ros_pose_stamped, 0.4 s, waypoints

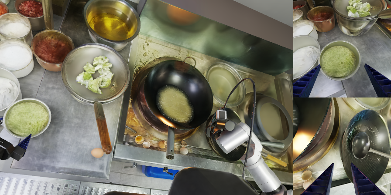R 402 -425 127, 39 -33 -86, 0 -94 35, 41. L 244 421 187, 77 -29 -57, -36 -93 -1, 103. Camera 112 224 963, 40 -28 -87, 10 -93 35
right_pose: {position: {x: 0.4022, y: -0.4247, z: 0.1271}, orientation: {x: 0.964, y: 0.034, z: 0.196, w: 0.176}}
right_gripper: {position: 0.0406}
left_pose: {position: {x: 0.2442, y: 0.4212, z: 0.1874}, orientation: {x: 0.871, y: -0.164, z: 0.456, w: 0.080}}
left_gripper: {position: 0.1034}

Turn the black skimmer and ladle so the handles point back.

right_pose: {position: {x: 0.4176, y: -0.4352, z: 0.0979}, orientation: {x: 0.963, y: 0.037, z: 0.201, w: 0.176}}
right_gripper: {position: 0.0410}
